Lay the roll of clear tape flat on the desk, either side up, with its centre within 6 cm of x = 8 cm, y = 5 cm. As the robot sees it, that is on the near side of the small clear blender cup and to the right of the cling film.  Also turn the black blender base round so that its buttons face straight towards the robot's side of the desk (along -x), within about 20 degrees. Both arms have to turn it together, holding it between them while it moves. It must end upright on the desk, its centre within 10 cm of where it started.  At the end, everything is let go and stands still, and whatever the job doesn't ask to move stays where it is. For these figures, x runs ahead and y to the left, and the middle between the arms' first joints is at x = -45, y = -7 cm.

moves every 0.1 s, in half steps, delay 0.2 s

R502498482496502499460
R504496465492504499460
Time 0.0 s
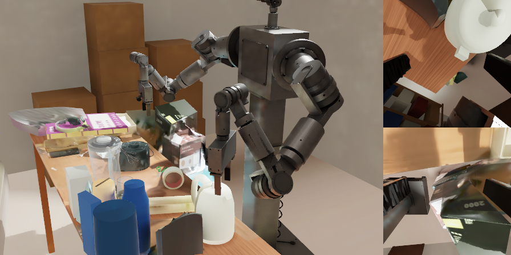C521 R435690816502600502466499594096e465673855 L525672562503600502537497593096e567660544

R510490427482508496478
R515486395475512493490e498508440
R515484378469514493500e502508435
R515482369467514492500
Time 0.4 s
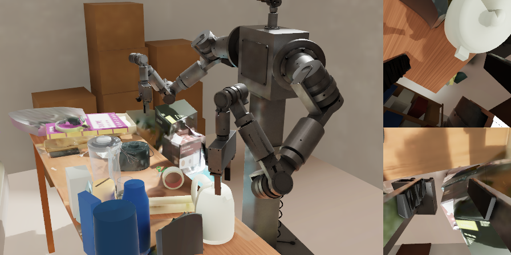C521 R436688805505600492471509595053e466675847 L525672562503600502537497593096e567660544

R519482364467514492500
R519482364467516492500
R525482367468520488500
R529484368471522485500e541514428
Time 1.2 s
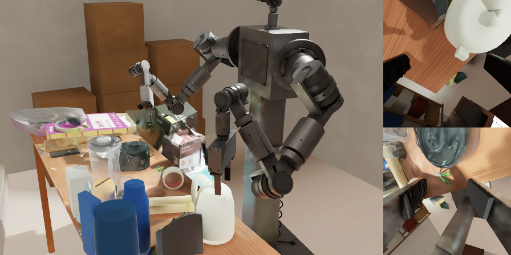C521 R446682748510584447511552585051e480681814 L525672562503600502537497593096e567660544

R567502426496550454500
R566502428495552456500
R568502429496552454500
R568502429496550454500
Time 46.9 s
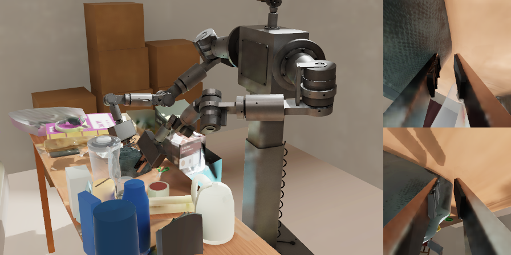C521 R421723740531592478541508591017e466664798 L435720693445583510549541423016e518616630

L500500500e503512499
R500500500 L500500500
L500500500
R499500502
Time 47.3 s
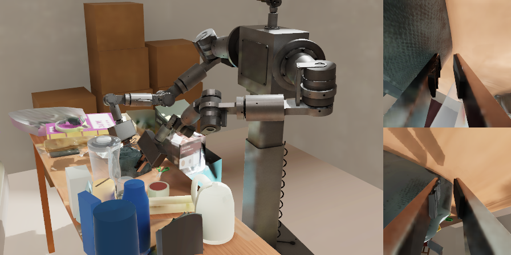C521 R421723740531592478541508591016e466664797 L435719693445583509549541423015e518616629

R501498504
hold
hold
hold
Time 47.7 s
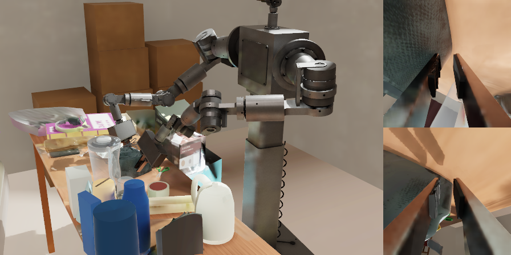C521 R421723740531592478541508591016e465664797 L435719693445583510549541423015e518616629

R504500501501502498500 L498498499499504502500
R506498502 L496498499499506502500
R508498501501504498500 L491498495499508502500
R513498500499508496500 L489498496501512503500
R515498501499510496500 L489498496501514503500
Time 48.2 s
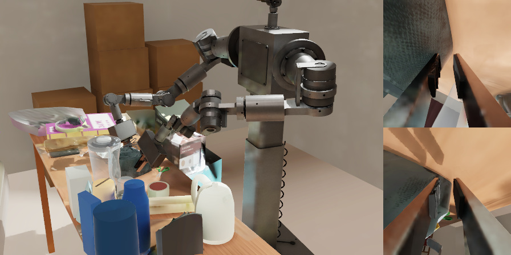C521 R422723741532592478542507590016e466664798 L434719693444582511546542421015e517616628

R500500500500500500500 L500500500500500500500
R500500500500500500500 L500500500
R494500500
R494502500
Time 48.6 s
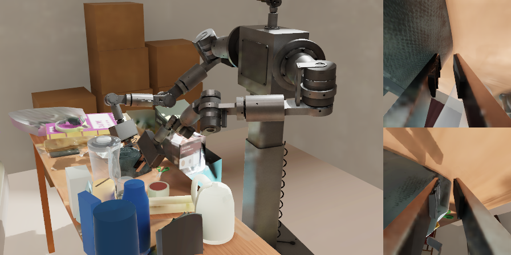C521 R423722741532592476545507589016e467665798 L434719692444582512544542420015e517616626

Re498498499
hold
hold
hold
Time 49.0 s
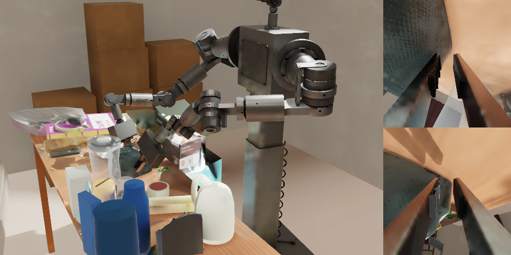C521 R422722741532592476546507589016e466665798 L434719692444582512544542420015e517616626

R502500501501502498500 L498500499500504500500
R506500502499506497500 L494500498499506502500
R509498503499510496500 L491500497499510504500
R512500502500510494500 L489500496501514504500
R515500501500512494500 L486498493501514504500
R516500502500514494500 L486498493499516504500
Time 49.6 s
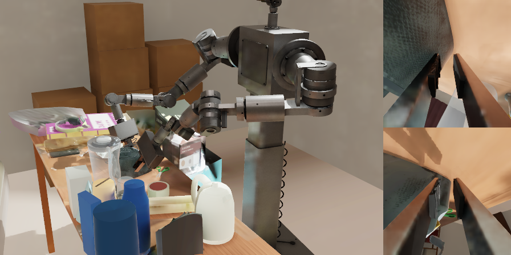C521 R423722741533591474550506586016e467666799 L433719692444581516538542418016e517616624

R515500501498512493500 L485498495498516506500
R500500500500500500500 L500500500500500500500
R500500500500500500500 L500500500500500500500
R503498499 L504500499
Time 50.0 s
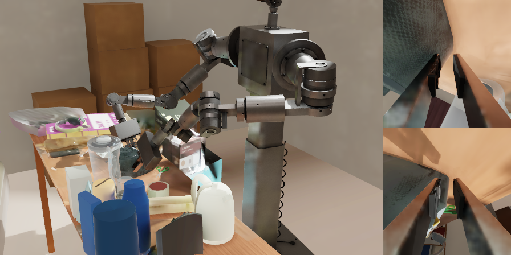C521 R425722741534590472557505582016e469668799 L431718691443580519532543416015e516615621

hold
hold
hold
hold
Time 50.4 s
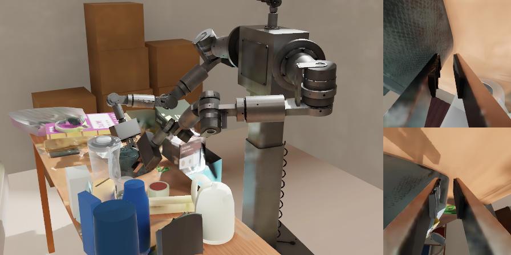C521 R425722741534589471557504582016e469668799 L432719691443580519533543416015e516615621

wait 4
R501500498 L500500506
L499500508
L500502506
L499500502
hold
L501502504
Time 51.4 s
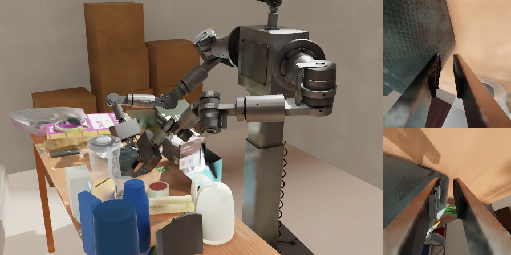C521 R425722741534589471557504582016e469668799 L432718691443580519533543416015e516615622

R503498499 L500500506
L501498504
R504498499501502498500 L497498503
R506496500501506496500 L492498504499504502500
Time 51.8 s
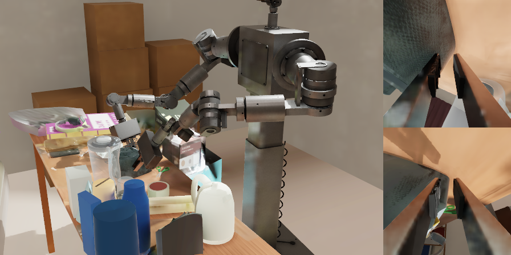C521 R426722741534589471557504582016e469668799 L432718691443580519533543416016e516615621

R511496500504510495500 L486498503499506504500
R515498501505510493500 L484500503501506504500
R515498499505512493500 L484500503500508506500
R516496497505514493500 L472500507501512509500e503518499
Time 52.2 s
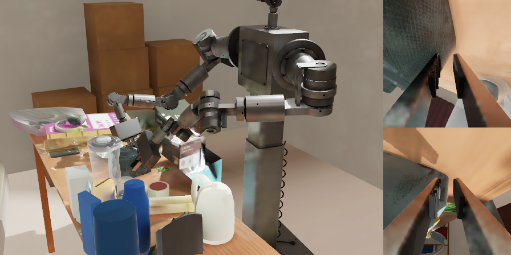C521 R427721741535589471561501579016e470669799 L430717692443580520530543415015e516615622

R500500500500500500500 L500500500500500500500
R500500500500500500500 L500500500500500500500
R504498499 L508502495
hold
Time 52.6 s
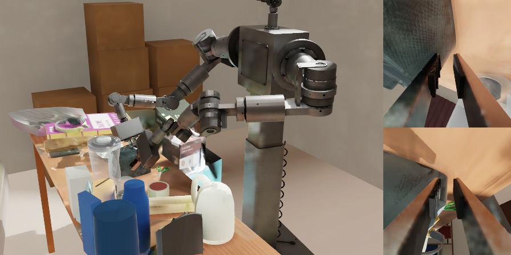C521 R429721741536589471565498576016e471669798 L430717691442579520528543414016e516615621

hold
hold
R498498506 L504498495
R494496511 L508496490
R487492523 L517490476
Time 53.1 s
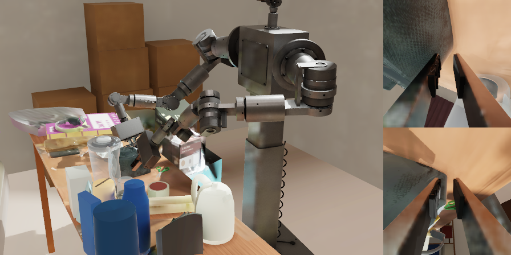C521 R429720741536589471566497575016e471669798 L430717691442579519529542414016e516614620

R481486534 L525486466
R479464541 L533464461
R479444546 L545446457
R481434546 L547436458
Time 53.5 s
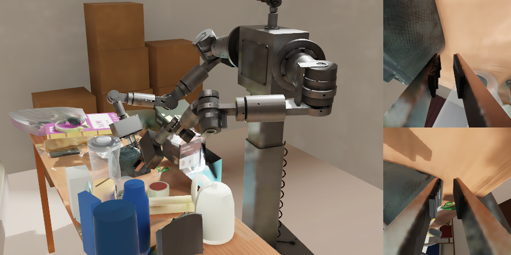C521 R426716748537588471566497575016e469669801 L437712684442579519529542414016e515610609

R484430545 L545432459
R484440537499500502540 L538440465500500500540e506468436
R487450531499500502540 L534450472500500500540e507478445
R491466520500500500519 L523468483502500501519
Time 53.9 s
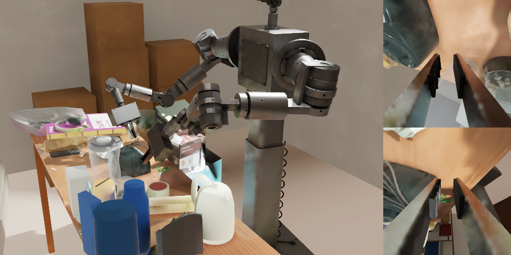C521 R423703757537589471566497575028e464666804 L446701676442579519529542414028e514601596

R494480511 L512482490
R498490506 L506492496
hold
hold
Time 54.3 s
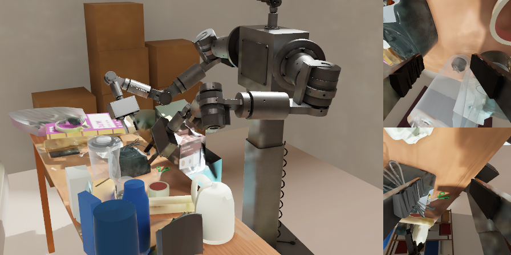C521 R422697761536589471566497575059e462664806 L450694673442579520529542414060e515598589

hold
hold
hold
hold
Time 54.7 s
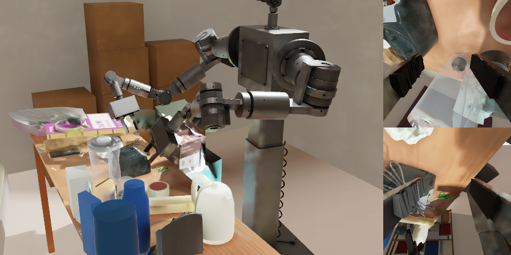C521 R422697761536589471566497575059e462664806 L450694673442579520529543414060e516598589

hold
hold
hold
hold
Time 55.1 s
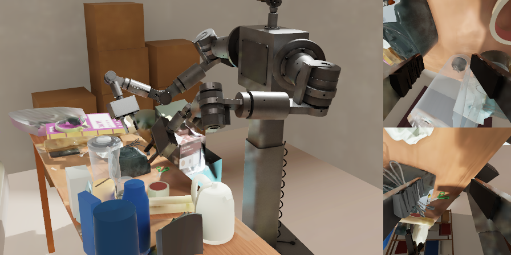C521 R422697761536589471566497575059e462664806 L450694673442579520529543414060e516598589

hold
hold
hold
hold
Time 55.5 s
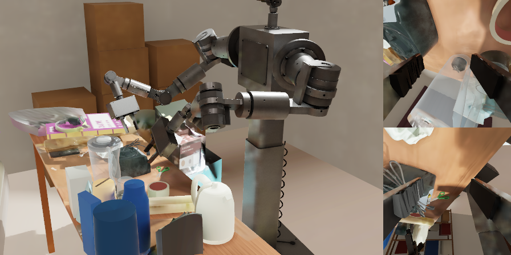C521 R422697761536589471566497575059e462664806 L450694673442579520529543414060e516598589

done
